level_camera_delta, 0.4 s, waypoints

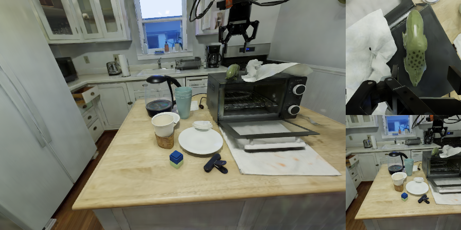R 258 36 611, 1 100 0, -82 1 57, 70. Camera 350, -3 46 89, 100 7 0

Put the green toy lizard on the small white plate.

R503578496501502500499
